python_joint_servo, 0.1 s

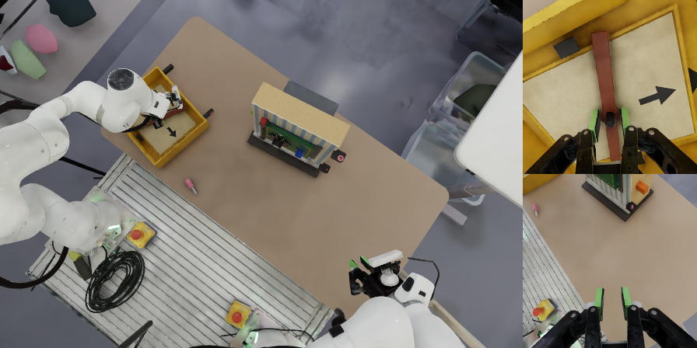R joints -54 -38 28 -132 49 91 -86, 424 -386 307, 20 48 -86, 81 -58 -14, 23. L joints 4 -8 -2 -147 0 140 33, 439 425 30, -1 -1 -100, -49 -87 1, 28. Camera 361 -111 1267, 11 8 -99, 59 -81 0
right.servo_j([-0.943, -0.655, 0.497, -2.296, 0.847, 1.589, -1.502])
right.gripper.move(0.023)
left.servo_j([0.075, -0.144, -0.027, -2.568, -0.007, 2.439, 0.571])
left.gripper.move(0.028)

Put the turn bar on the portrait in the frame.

left.servo_j([0.079, -0.145, -0.031, -2.569, -0.008, 2.440, 0.477])
left.gripper.move(0.000)
